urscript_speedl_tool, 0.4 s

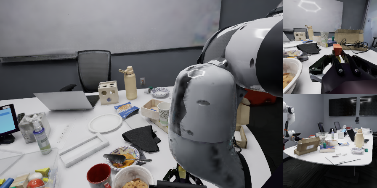R 113 525 480, 19 -1 98, 98 0 -19, 29. Camera 607, -3 41 91, 100 8 0

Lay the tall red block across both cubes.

speedl(in_tool([-0.028, -0.001, -0.002, 0.02, 0.01, 0.01]), a=5)
rq_move(254)
